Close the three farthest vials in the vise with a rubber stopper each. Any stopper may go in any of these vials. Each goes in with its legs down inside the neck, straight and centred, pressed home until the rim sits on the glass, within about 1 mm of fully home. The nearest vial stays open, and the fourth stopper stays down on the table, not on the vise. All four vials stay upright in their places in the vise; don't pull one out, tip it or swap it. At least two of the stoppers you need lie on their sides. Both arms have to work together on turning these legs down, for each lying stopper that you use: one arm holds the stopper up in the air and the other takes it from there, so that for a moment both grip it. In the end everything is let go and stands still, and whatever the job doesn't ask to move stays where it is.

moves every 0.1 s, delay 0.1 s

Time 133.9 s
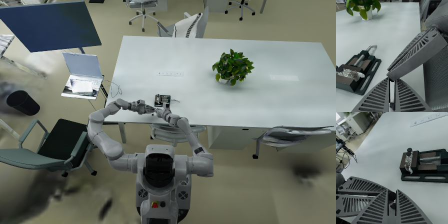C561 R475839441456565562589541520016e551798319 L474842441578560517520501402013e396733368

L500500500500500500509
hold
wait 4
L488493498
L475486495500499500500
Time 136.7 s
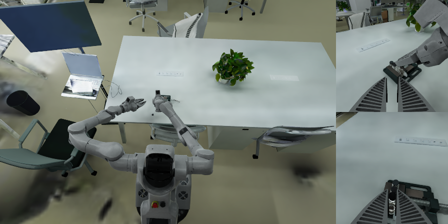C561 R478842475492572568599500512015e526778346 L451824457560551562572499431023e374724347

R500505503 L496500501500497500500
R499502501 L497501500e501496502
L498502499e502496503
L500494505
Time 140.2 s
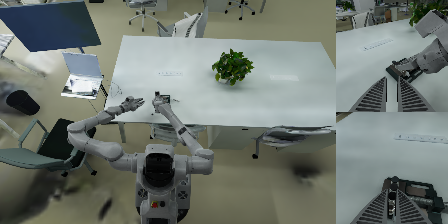C561 R478847476493572569599499511015e525778346 L449825457558551563574499433023e374722347

hold
R500500500500500500514
R500500500500500500510
R500500500500500500505
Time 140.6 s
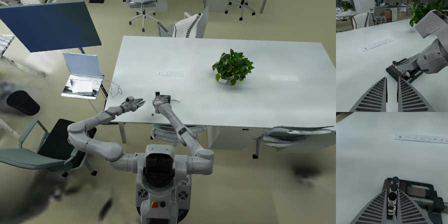C561 R478847476493572569599499511022e525778346 L449825457558551563574499433023e374722347

hold
R501487497
R501475495
R510475487504495501500
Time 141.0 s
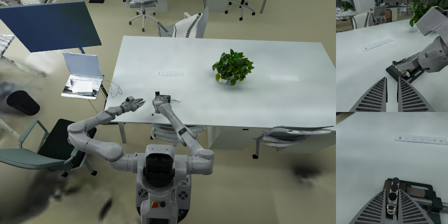C561 R478844476493572569599499511025e527779345 L449825457558551563574499433023e374722347

R518480479507490502500
R518496483504493501500
R518502484504493501500
R516499483506492502500
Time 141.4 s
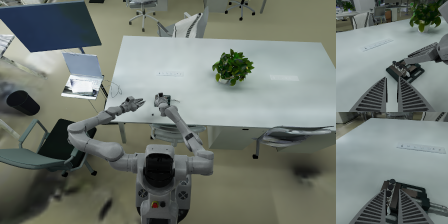C561 R482836469482565574597500523025e540788338 L449825457558551563574499433023e374722347

R521501484506493501500
R514502491504496500500
R512500493503497500500
R509498492503496501500
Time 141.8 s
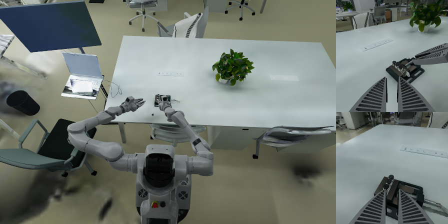C561 R487836464476561576595500530025e551793332 L449825457558551563574499433023e374722347

R511499493503496500500
R510499494503497500500
R507499495503497501500
R506499496502498501500
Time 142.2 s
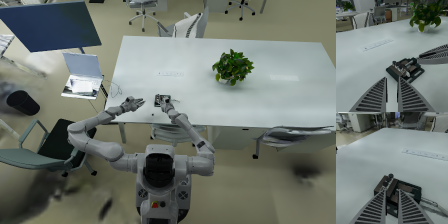C561 R490836462472557577594500535025e559794328 L449825457558551563574499433023e374722347

R506499496502498500500
R505498496
R506499496502498500500
R504498498
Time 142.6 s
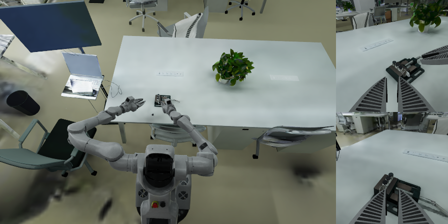C561 R491836460469555577593499538025e563795326 L449825457558551563574499433023e374722347

R503499500
hold
hold
hold
